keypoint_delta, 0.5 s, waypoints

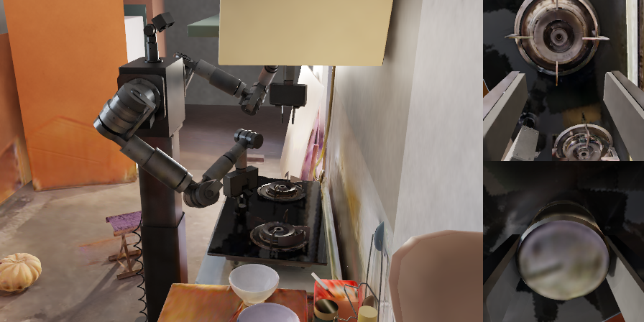R -2 834 1743, 0 100 1, -73 1 -68, 39. L 196 538 1977, 0 100 0, 95 0 -31, 41. Camera 960, 0 34 94, 100 0 0

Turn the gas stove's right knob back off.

R499501502510500448490499552 L498503498495500501504500498
